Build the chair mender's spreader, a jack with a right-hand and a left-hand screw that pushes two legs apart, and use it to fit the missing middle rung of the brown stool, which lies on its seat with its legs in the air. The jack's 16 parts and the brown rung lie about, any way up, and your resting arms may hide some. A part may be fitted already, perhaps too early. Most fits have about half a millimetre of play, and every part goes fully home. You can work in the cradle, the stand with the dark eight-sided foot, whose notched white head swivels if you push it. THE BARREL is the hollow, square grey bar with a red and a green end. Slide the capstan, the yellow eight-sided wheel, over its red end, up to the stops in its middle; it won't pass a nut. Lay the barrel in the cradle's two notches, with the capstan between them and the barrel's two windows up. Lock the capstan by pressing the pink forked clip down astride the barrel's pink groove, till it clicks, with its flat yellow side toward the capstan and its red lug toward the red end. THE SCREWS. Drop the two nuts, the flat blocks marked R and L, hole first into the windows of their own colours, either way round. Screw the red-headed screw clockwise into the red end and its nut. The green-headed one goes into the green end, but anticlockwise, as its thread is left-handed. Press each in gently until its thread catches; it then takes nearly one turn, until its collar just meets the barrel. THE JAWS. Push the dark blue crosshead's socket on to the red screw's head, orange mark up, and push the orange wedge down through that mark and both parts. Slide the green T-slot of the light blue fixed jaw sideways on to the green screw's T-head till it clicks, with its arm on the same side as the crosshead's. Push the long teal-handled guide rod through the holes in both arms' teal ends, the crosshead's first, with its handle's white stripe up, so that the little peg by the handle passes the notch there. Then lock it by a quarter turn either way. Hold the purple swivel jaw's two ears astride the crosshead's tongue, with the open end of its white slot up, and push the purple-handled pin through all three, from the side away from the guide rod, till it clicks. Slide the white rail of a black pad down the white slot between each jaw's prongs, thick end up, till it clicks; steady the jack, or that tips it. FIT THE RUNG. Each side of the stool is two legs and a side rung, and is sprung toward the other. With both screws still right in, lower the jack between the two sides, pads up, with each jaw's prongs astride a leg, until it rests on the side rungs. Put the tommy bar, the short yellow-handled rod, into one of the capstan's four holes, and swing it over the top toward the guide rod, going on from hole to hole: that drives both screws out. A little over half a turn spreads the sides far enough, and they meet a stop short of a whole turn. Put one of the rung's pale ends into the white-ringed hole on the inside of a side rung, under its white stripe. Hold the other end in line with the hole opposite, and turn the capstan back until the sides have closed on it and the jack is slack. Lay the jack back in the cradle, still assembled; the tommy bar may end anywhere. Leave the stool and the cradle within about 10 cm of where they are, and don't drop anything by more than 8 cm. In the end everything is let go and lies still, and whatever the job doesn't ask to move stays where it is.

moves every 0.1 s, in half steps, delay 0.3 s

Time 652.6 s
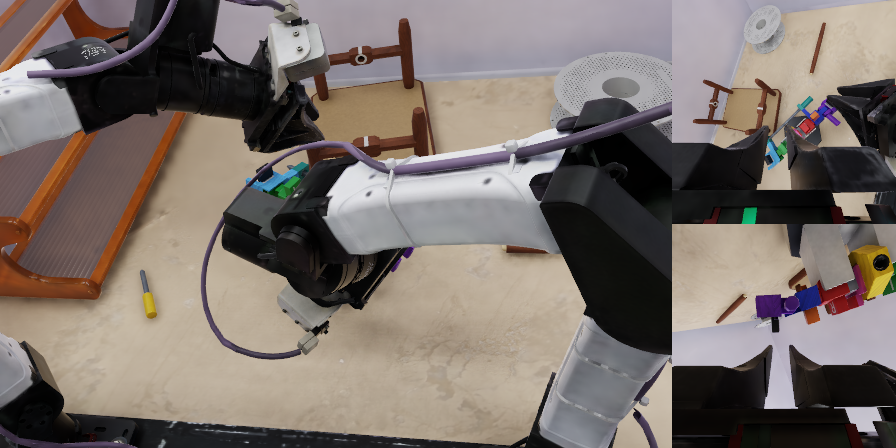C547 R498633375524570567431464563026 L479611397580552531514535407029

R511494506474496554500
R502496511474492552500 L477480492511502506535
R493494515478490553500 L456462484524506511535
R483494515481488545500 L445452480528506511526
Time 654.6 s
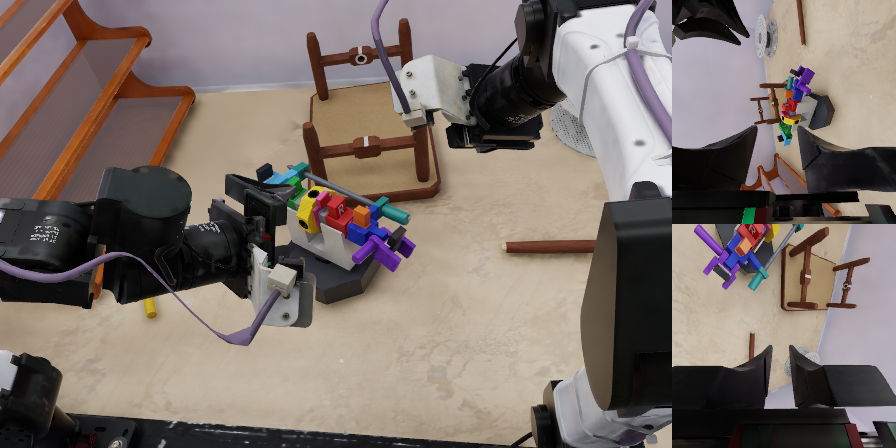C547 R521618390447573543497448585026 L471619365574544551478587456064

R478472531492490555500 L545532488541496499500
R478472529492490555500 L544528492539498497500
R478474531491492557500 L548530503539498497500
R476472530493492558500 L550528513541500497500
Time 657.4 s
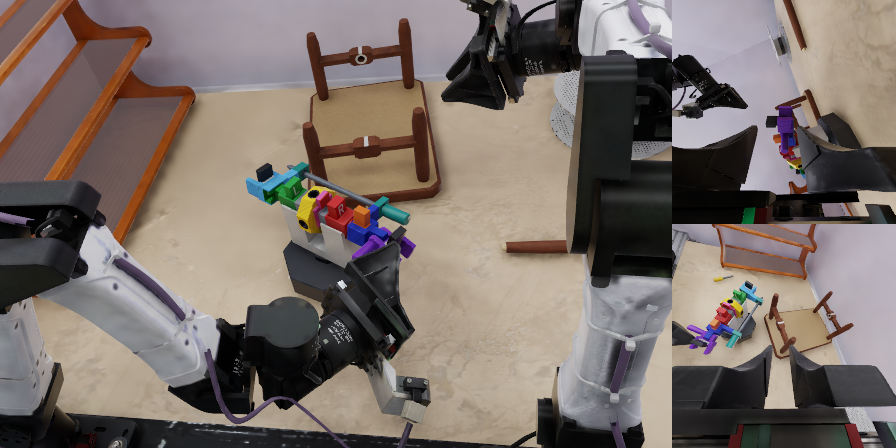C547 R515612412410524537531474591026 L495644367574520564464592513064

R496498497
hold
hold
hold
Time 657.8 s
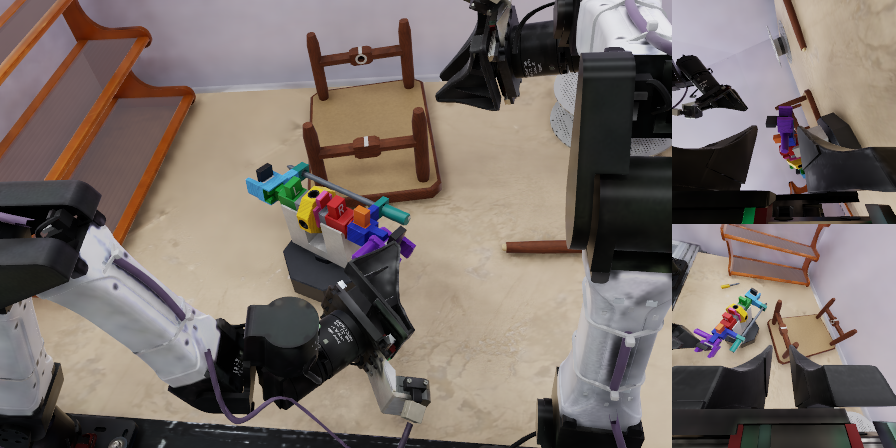C547 R513612411408520534529476593026 L495644367574520564464592513064

hold
L508502512498496502500
L516504523498494502500
L514506521497494504500
L508512524497496506500
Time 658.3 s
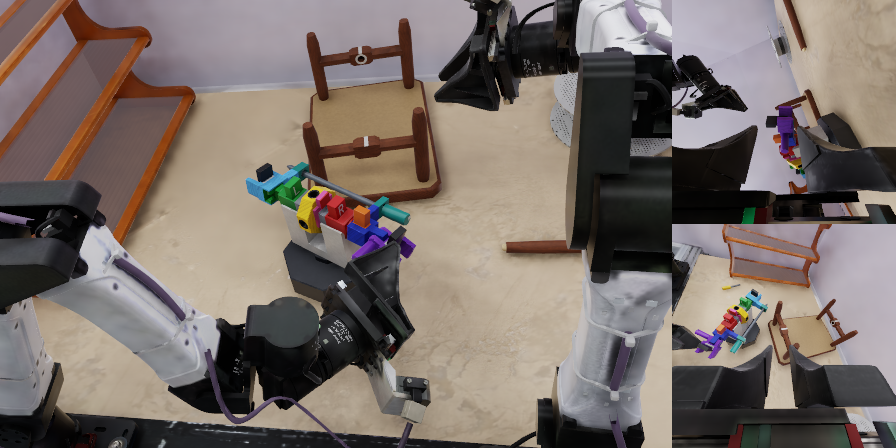C547 R513612411408519533529476593026 L495644367574519564464592513064

L500516520497500508500
L502514521497500506500
L503512517
L504512511
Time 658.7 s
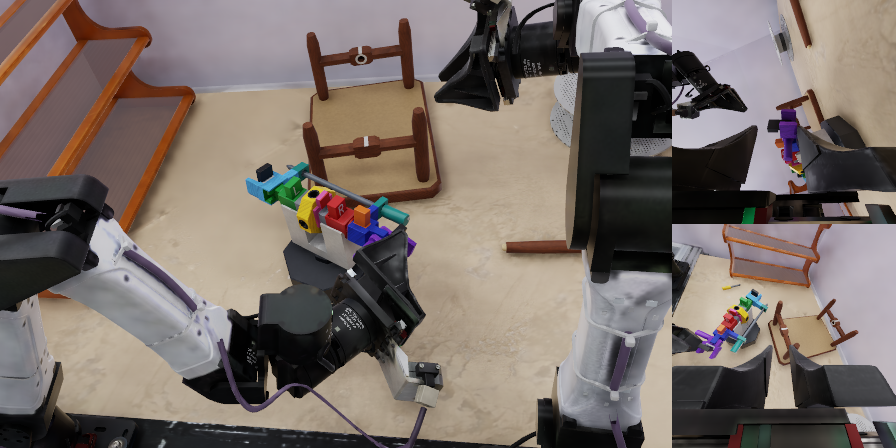C547 R513612411408519533529477593026 L497643371573519566465593512064

L504510509
L504510513
L503510517
L503510515
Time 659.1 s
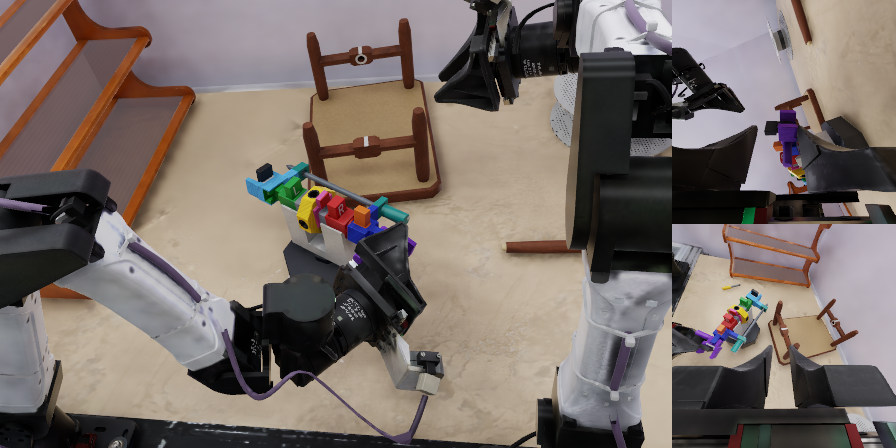C547 R513612411408519533529477593026 L498643374572519567465593512064

L501512508499502506500
L502510502499502506500
L500510498499502506500
L500510498499502506500
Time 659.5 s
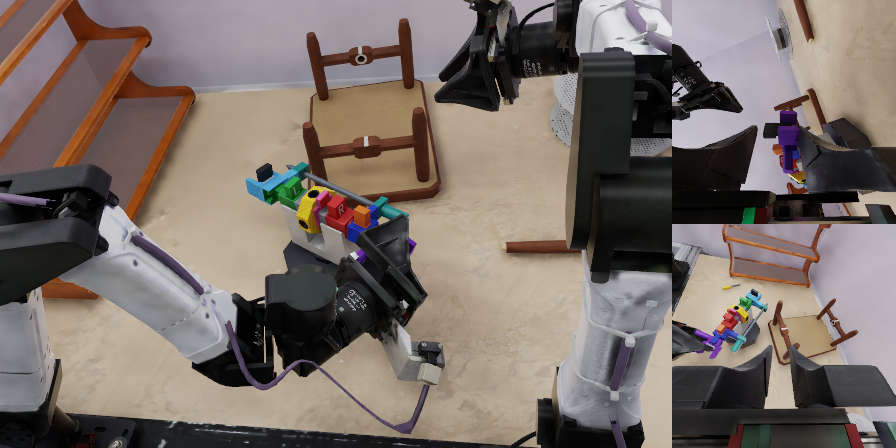C547 R513612411408519534529477593026 L498643377572519567465593511064

L498510498499500506500
L498510498499500506500
L498508498
L498506498
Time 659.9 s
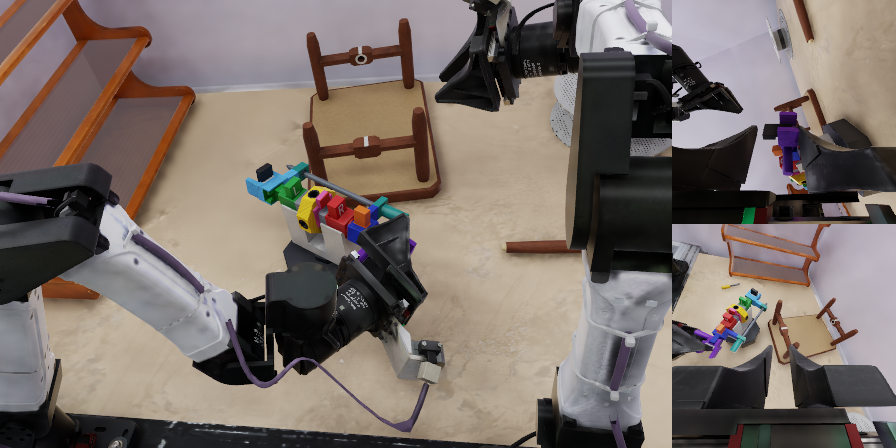C547 R513612411408520534529477593026 L499643377572519566465593511064

L500502498
hold
hold
hold
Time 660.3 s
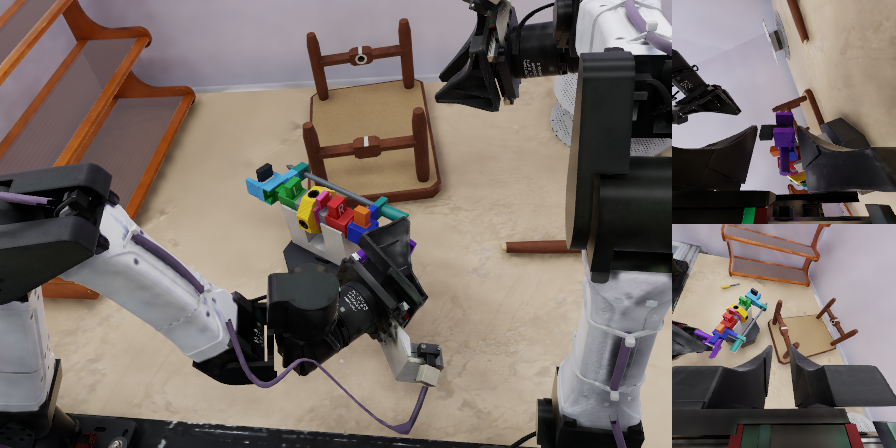C547 R513612411408520534529477593026 L498645377572522566463592511064

hold
L500498500500500498460
L500498500500500498460
L500498500500500498467
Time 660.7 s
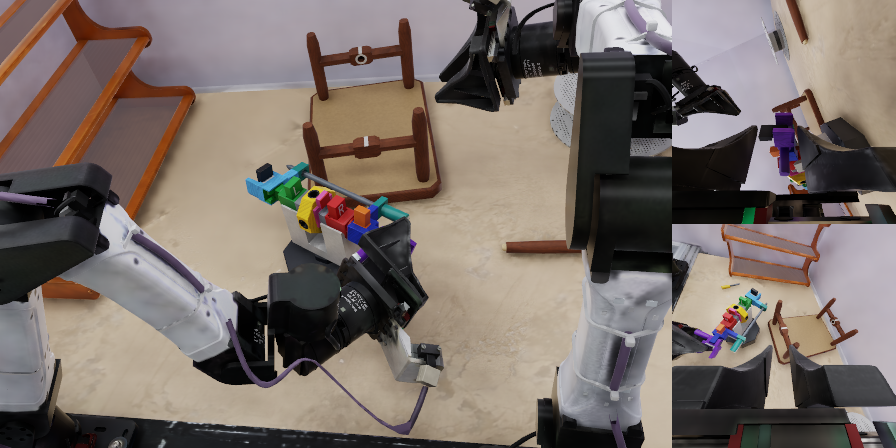C547 R513612411408520534529477593026 L498645377572522566462592511064

L500498500500500498477
L500496500500500498477
L500496500500500498477
hold
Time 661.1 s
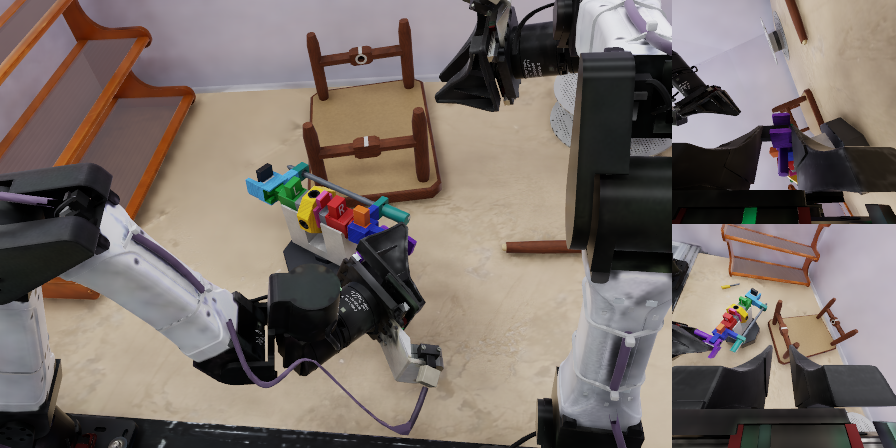C547 R513612411408520534529477593026 L498645377572522566462592511044

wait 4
L500498500500500498518
L500498500500500498518
L500498500500500498516
hold
L498504500
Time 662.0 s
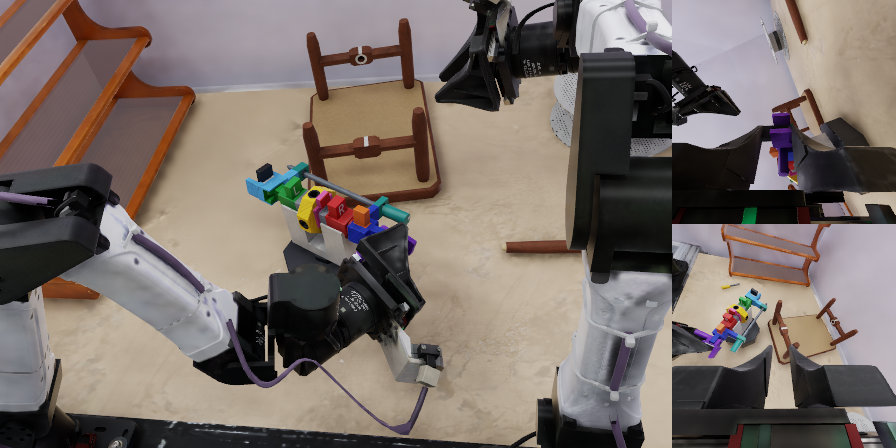C547 R513612411408520534529476593026 L499645377572522566463592511052

L498506500
L498506500
L498506500
L498506500
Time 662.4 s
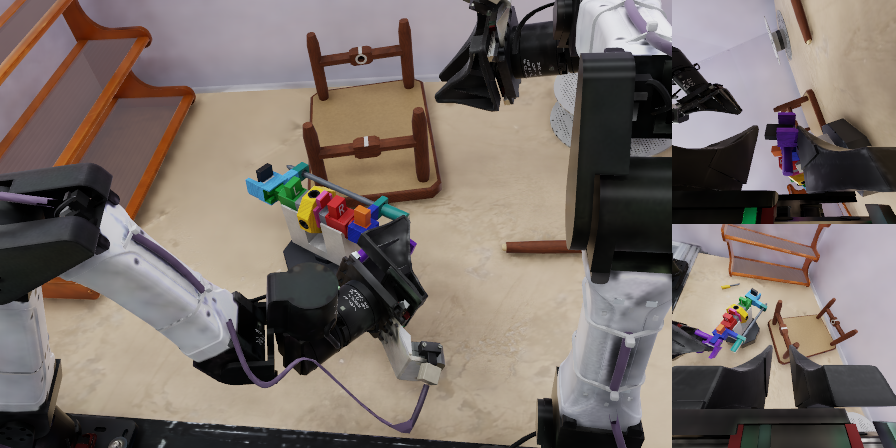C547 R513612411408520534529476593026 L499644377572520566464593511061

L498506500
L498506500
L498506500
L498506500
L498506500
L498506500
L498504502
L498504500
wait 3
L497502481
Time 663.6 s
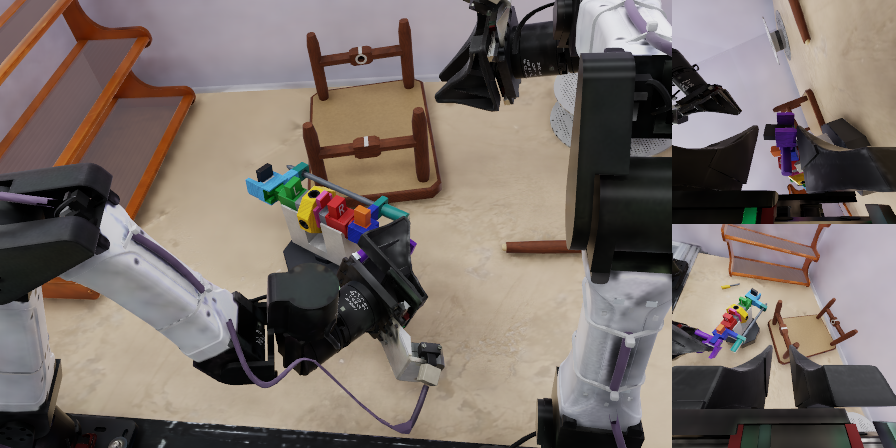C547 R513612411408520534529476593026 L499644377572521566463592511061

L495504460
L491504448
L487504441
L475494436494498501500
L463482434488496500500
L455466427484496497500
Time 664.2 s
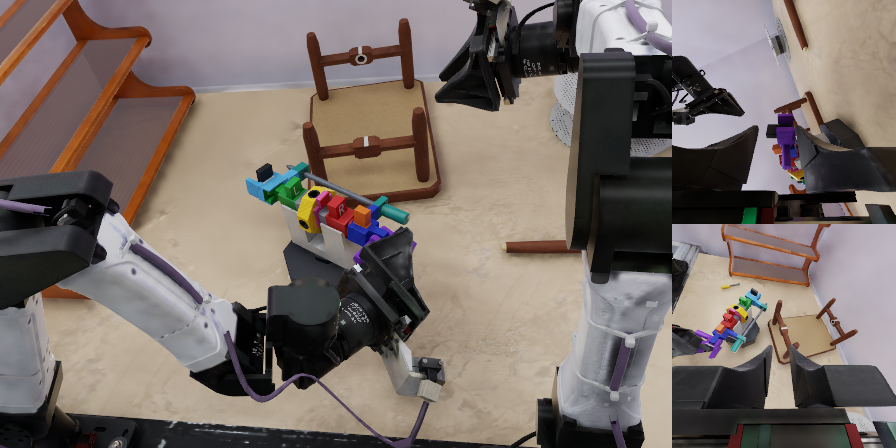C547 R513612411408520534529476593026 L499645371573521565462592512061

L461456444485496491500
L452446440475496493500
L443446437464496499500
L437442446451498503517
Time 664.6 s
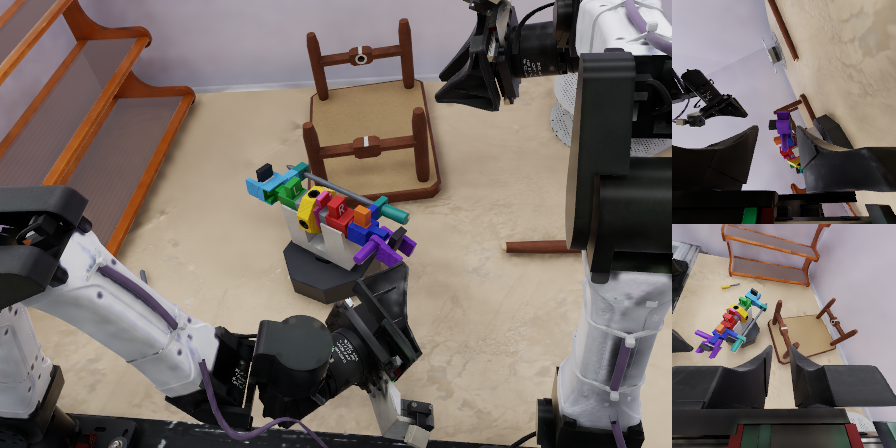C547 R513612411408520534529476593026 L496644359574526562460591511061

L442434461445500502517
L456442494440500505513
L466456510439504509500
L469470525437508513500
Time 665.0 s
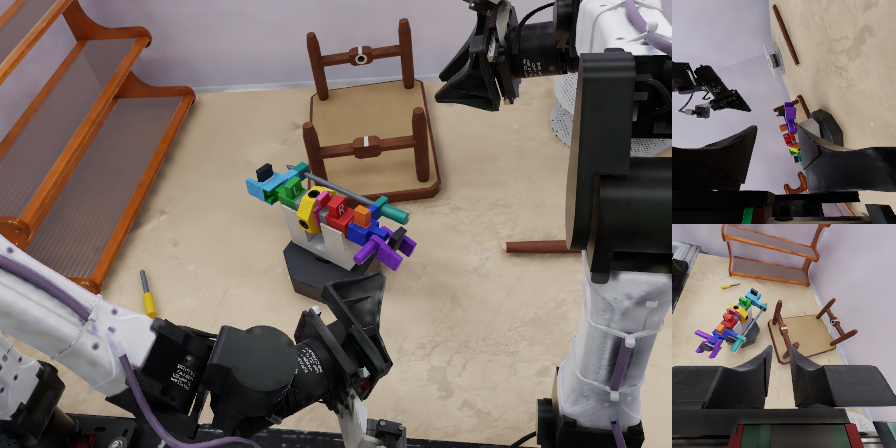C547 R513612411408520534529476593026 L489635349576533555461592498071

L472472529437510513500
L478472533435514510500
L484468532433516508500
L488470532434518506500
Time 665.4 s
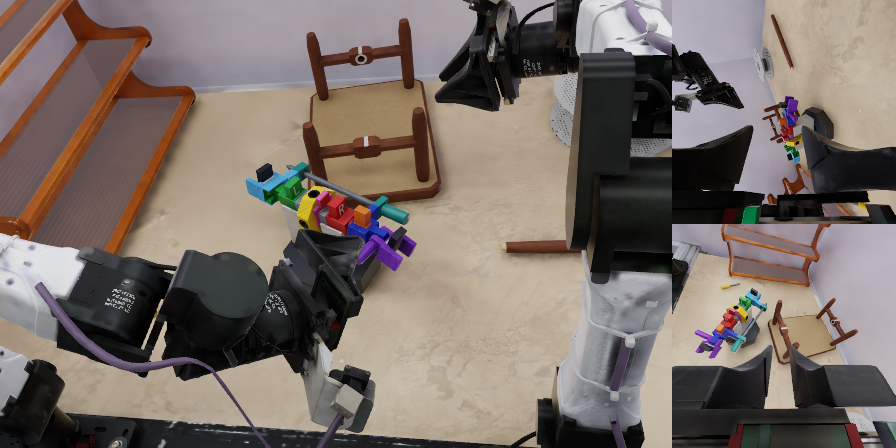C547 R513612411408520534529476593026 L485626352576548544459588474077

L490470531434520504500
L493474529433520502500
L497482530432522504500
L499496528432524504500
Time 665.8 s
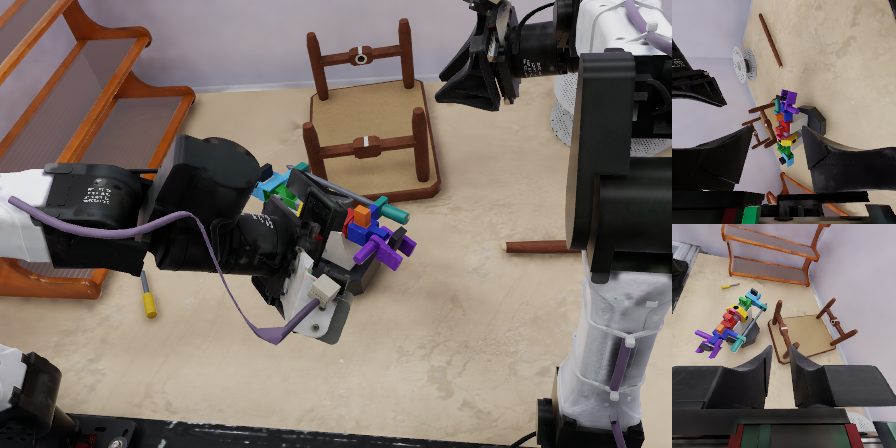C547 R513612411408520534529476593026 L482622363574562528455575452077

L499502528432526504500
L496506524432526504500
L498504524433528502500
L496508522433528500500
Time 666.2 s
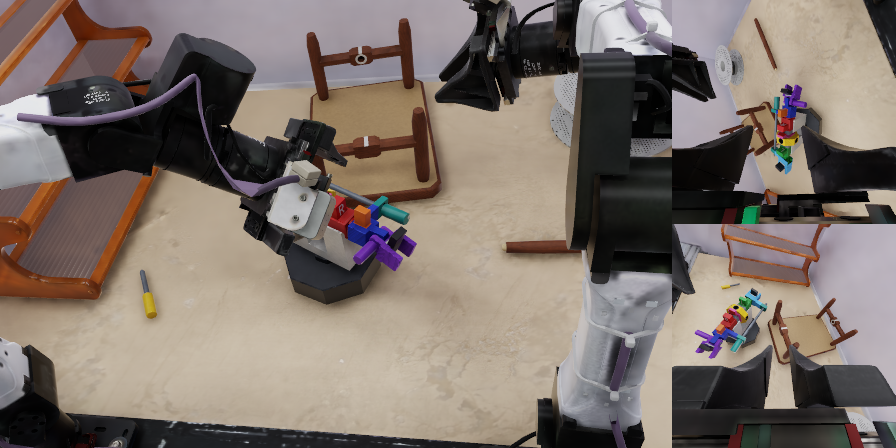C547 R513612411408520534529476593026 L481619374573567507453558434077

L493516517433526498500
L486528510435526498500
L486530501438524497500
L488520490450520495500
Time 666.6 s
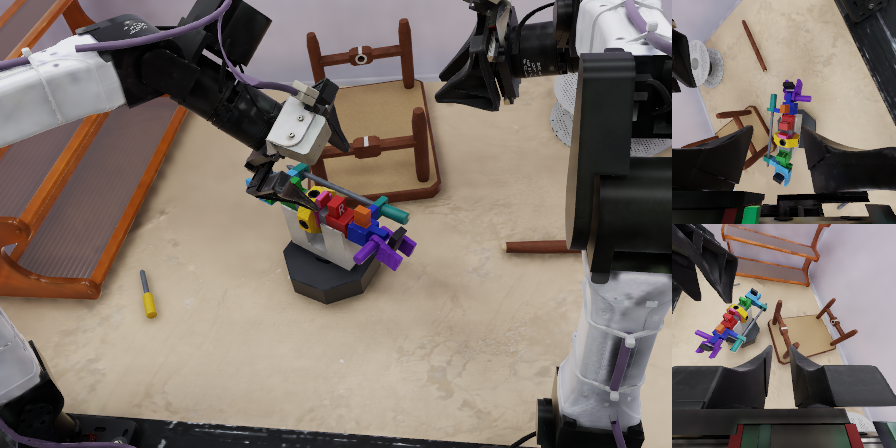C547 R513612411408520534529476593026 L481623385571568483448535422077

L488514479458518494500
L489506474465514493500
L494500477471512491500
L495500485473508491500
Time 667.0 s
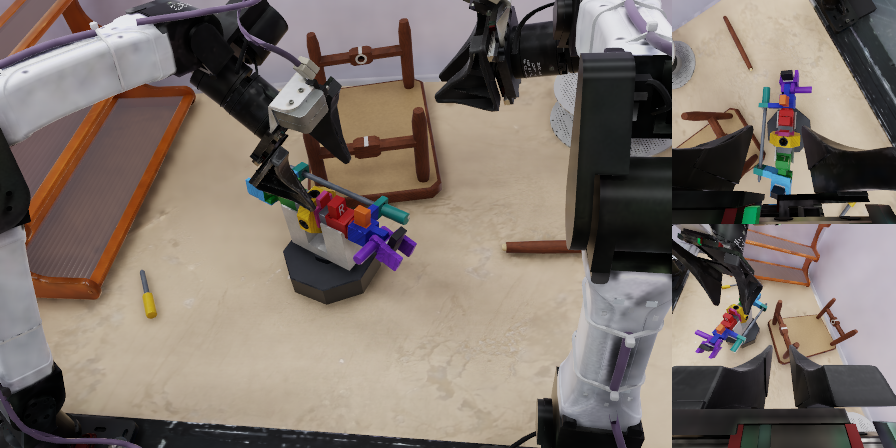C547 R513612411408520534529476593026 L479631391568563463443514419077

L494500487477508494500
L496496487479506494500
L498494487479506492500
L496494487479504492500
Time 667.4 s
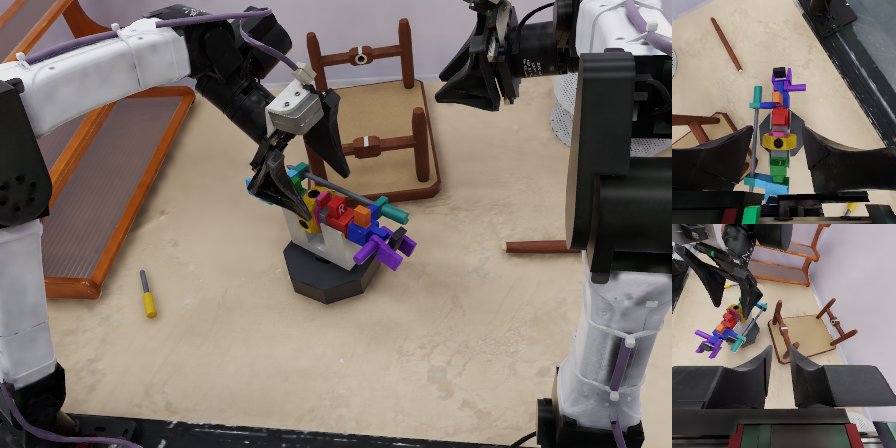C547 R513612411408520534529476593026 L478635391567559454440506421077

L498494489479504492500
L500488490483502493500
L502484488485502493500
L502478488487502494500
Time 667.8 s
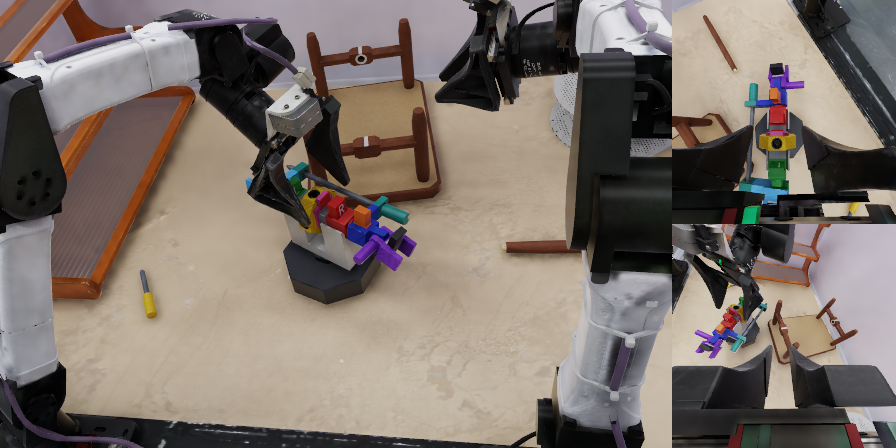C547 R513612411408520534529476593026 L477638391566556450438502422077

L502476488489502494500
L502478488489500494500
L502480488489500494500
L502482488489500494500
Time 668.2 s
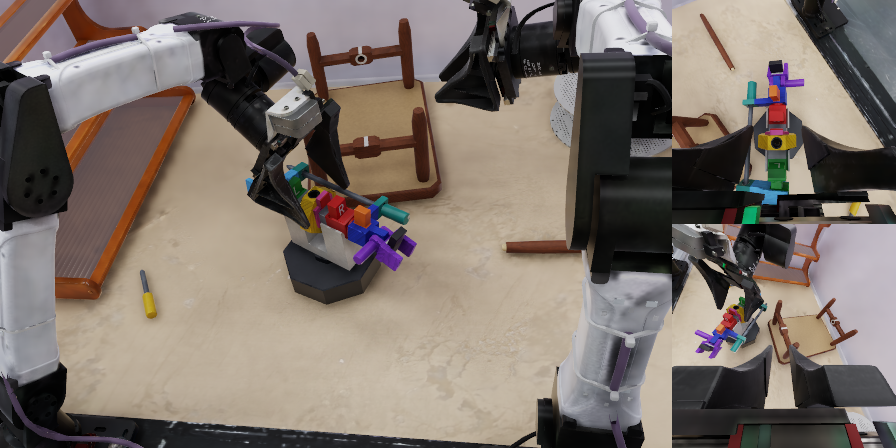C547 R513612411408520534529476593026 L477639391565556448438501422077

L501486492492500497500
L501490496
hold
hold
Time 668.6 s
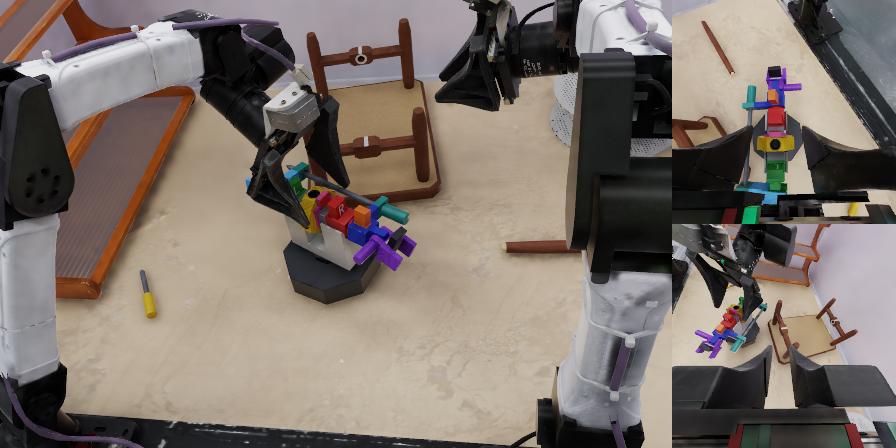C547 R513612411408520534529476593026 L477637390566552446437499422077

L500504502
L500504502
L500504502
hold
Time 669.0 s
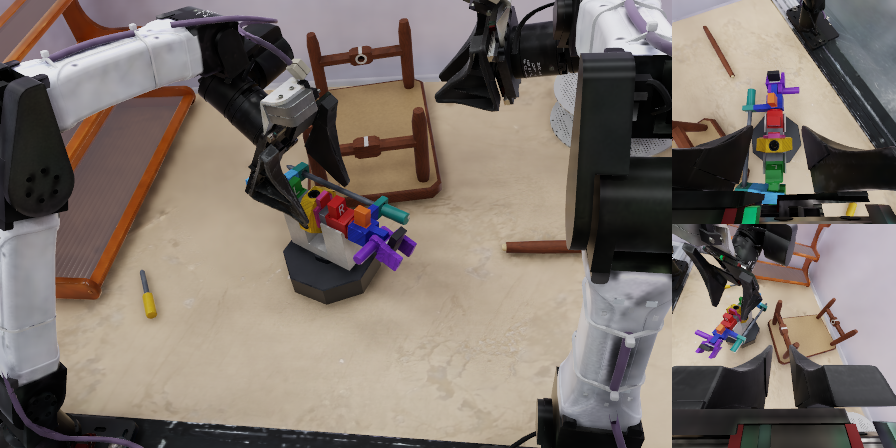C547 R513612411408520534529476593026 L477635389567551445437498422077

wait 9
L494512511500498498500
L488520520499496496500
L489520516
L488528512
L493528503
L496528499
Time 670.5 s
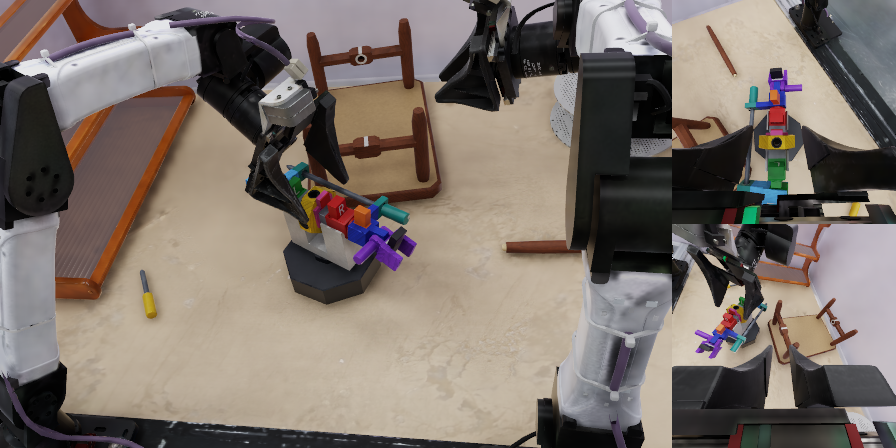C547 R513612411408520534529476593026 L476636391568551447438500421077

L496522497
L496520499
L496518497
L496522497
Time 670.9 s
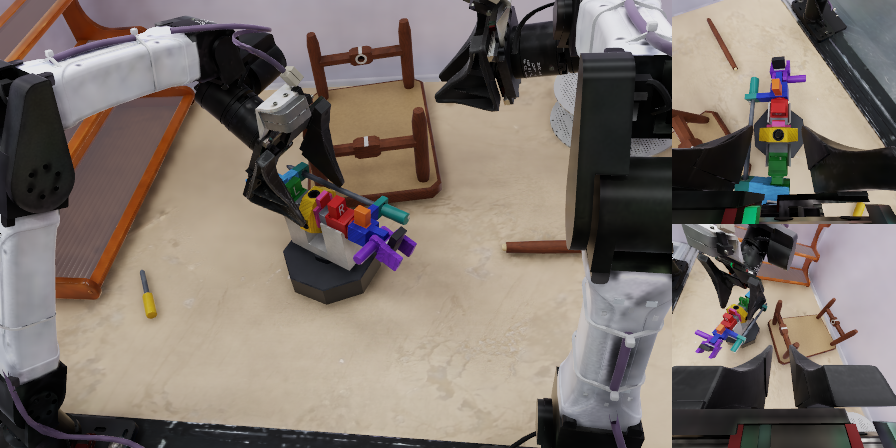C547 R513612411408520534529476593026 L475640393568551447439500421077

L494524497
L494524497
L497516495
L499510496
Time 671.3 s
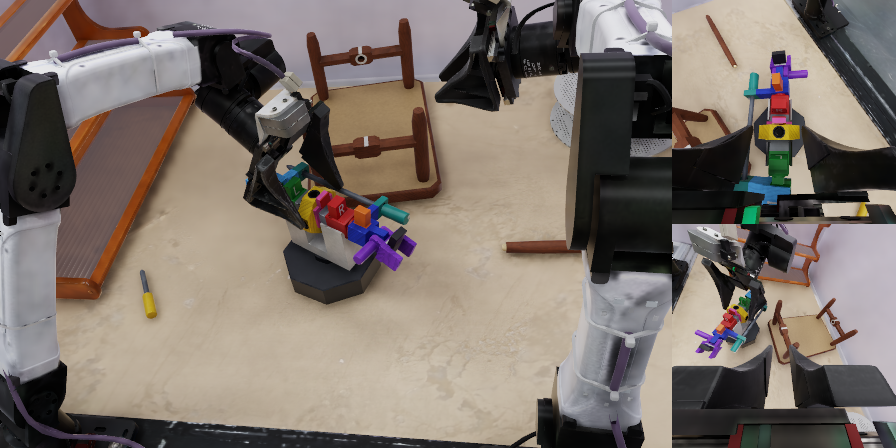C547 R513612411408520534529476593026 L474642394568551448439501421077

L501506494
L499506492
L499506492494500499500
L499506492494500499500
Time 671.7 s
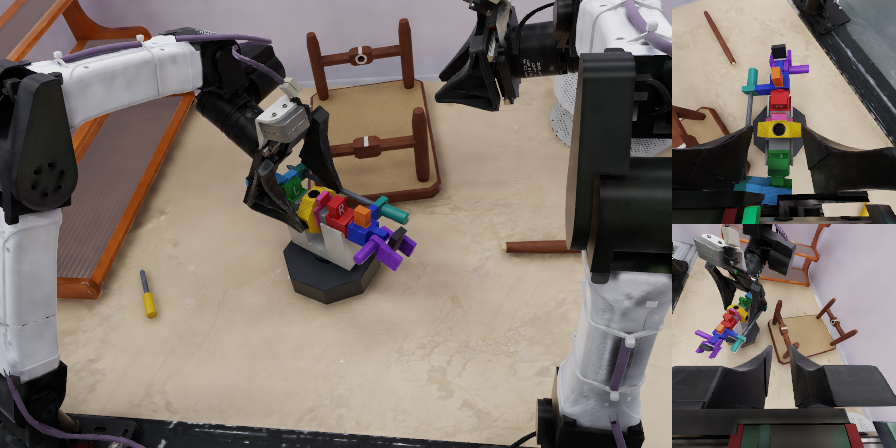C547 R513612411408520534529476593026 L474644394568551448439501421077

L499504492
L501500494
hold
hold
hold
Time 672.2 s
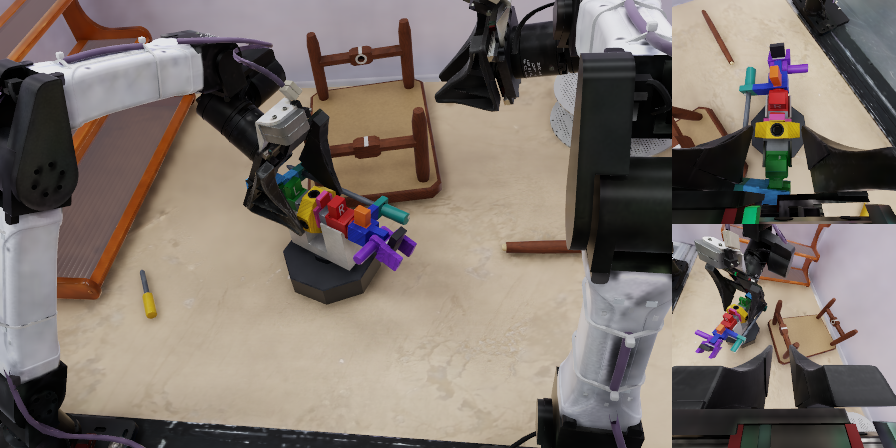C547 R513612411408520534529476593026 L473645394568550447439500421077

hold
hold
L500500502500500500469
L500500500500500500469
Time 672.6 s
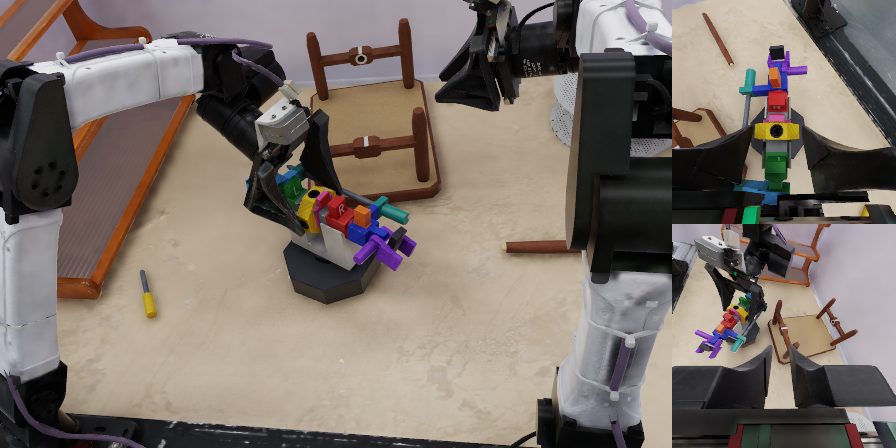C547 R513612411408520534529476593026 L474644393569549446439499421077

L500500500500500500476
L500500502500500500487
L500500502500500500487
L500500502500500500487
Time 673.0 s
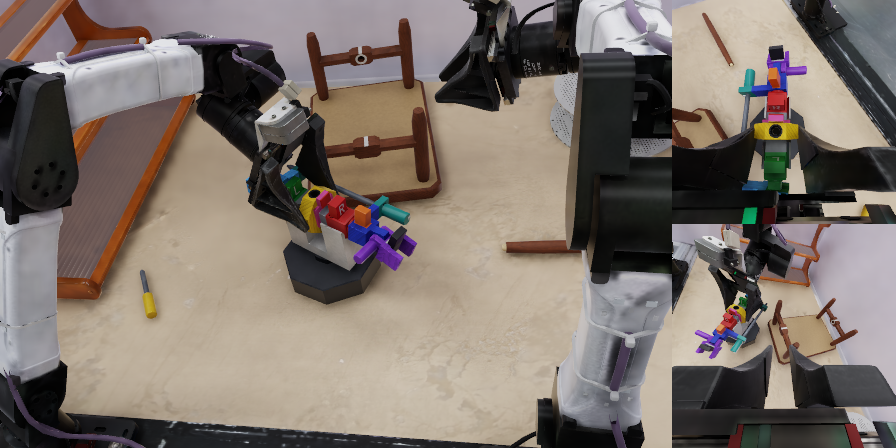C547 R513612411408520534529476593026 L474644393569549446439499421060

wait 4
L500490502
L500482500
L500472500
L500464500
L500448500
L500432500
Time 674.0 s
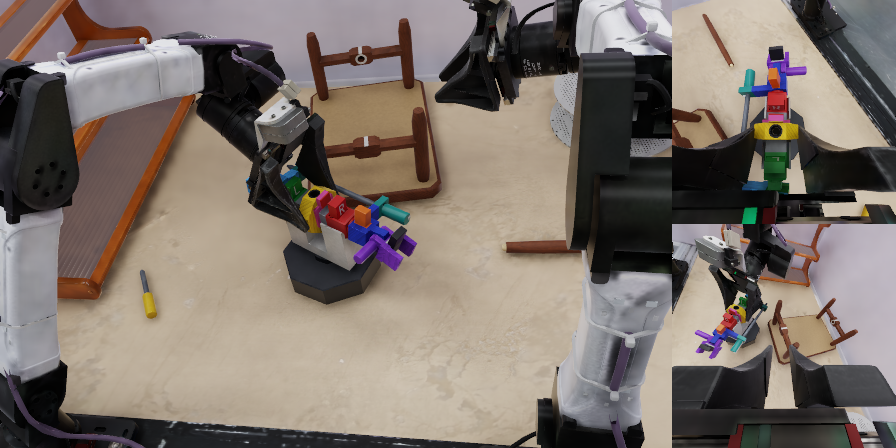C547 R513612411408520534529476593026 L474644393569548446439499421060

L500418498
L500412498
L499430496
L496452491
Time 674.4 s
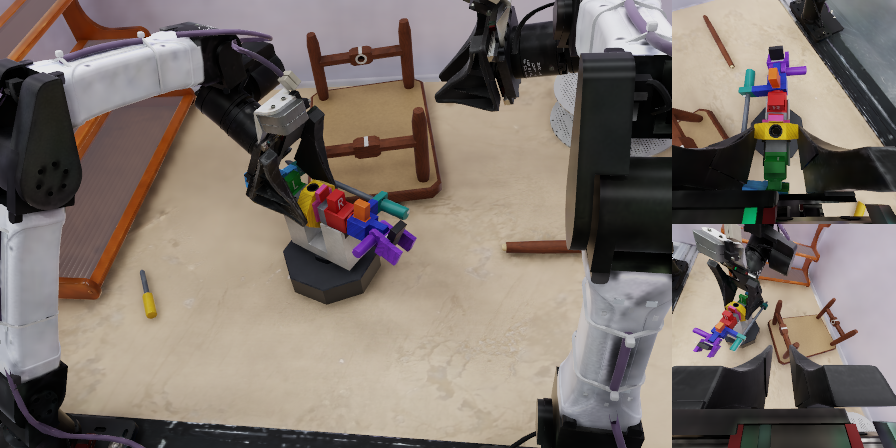C547 R513612411408520534529476593026 L474641394568549445439498421060

L496472489
L496478491
L497478493
L499478496
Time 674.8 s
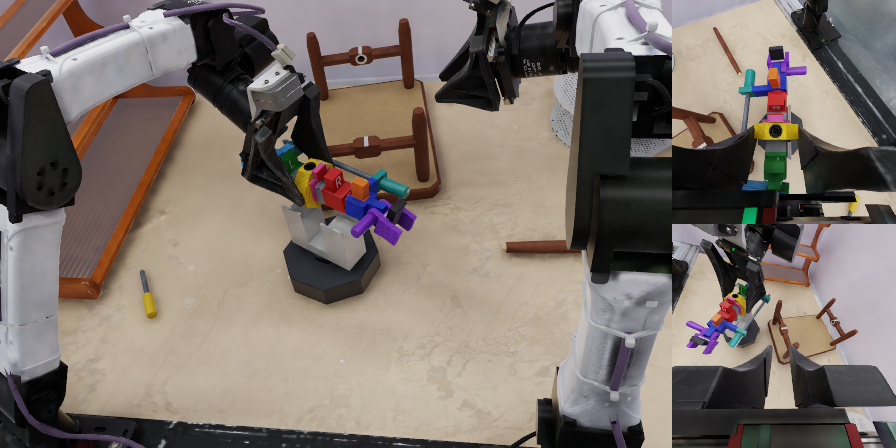C547 R513612411408520534529476593026 L474634394569549446439499421060

L501478496
L500480498
L502484498
L500486498
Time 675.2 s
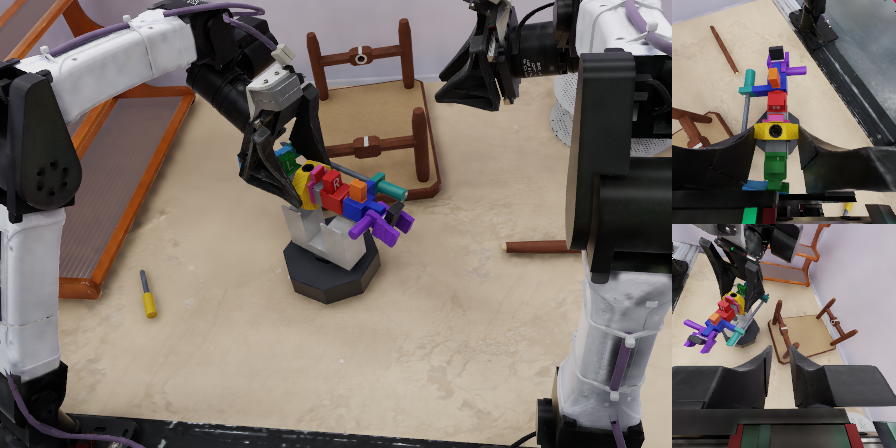C547 R513612411408520534529476593026 L474633394568549445439497421060

L500488498
L500488498
L500490498
L500490498
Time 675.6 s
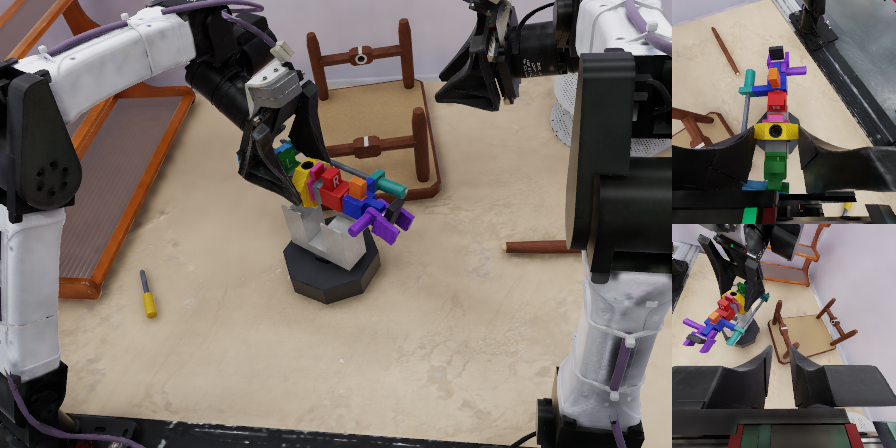C547 R513612411408520534529476593026 L474632394568549446439498421060

L500490500
L500490500
L500492500
L500494500
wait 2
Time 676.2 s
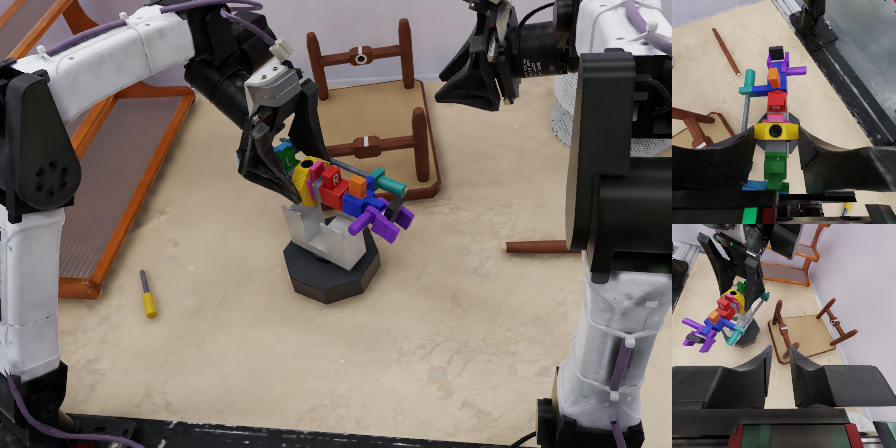C547 R513612411408520534529476593026 L474632394569549446439498421060

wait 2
L495498515500484500490
L491494529502468500490
L490492541502454500490
L490492555504446501490
